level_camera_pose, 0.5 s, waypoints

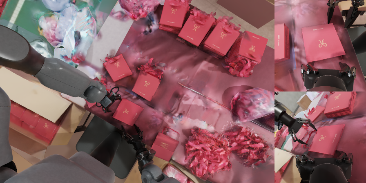R -53 918 -122, -42 58 70, 81 58 1, 89. L -133 942 -3, 24 94 -23, -69 0 -73, 89. Camera 951, 0 100 9, 100 0 0
R487729220458558570581558501089 L467735249524594477431500427089

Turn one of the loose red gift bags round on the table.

R482729219458558570581558501089 L470735254517596476418500443089
